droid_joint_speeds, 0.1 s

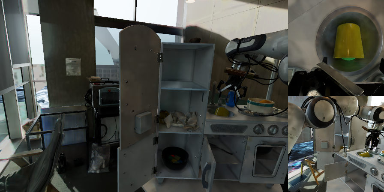R joints -25 30 -10 -64 17 91 26, 625 -313 75, 8 21 -98, 86 48 17, 89. Camera 37 502 293, 88 -41 -23, -42 -91 3

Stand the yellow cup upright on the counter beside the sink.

[0.03, 0.05, 0.02, -0.09, -0.03, 0.09, 0.02, 0.00]
